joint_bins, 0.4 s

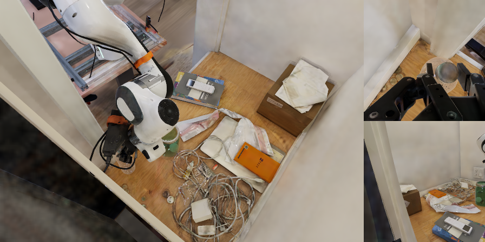R joints -43 36 30 -92 -47 101 -41, 550 -305 177, -37 -38 -85, -71 70 0, 37. Camera 917 -361 997, -34 32 -88, 67 74 2

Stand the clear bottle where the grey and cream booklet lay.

131 100 135 111 152 113 142 0
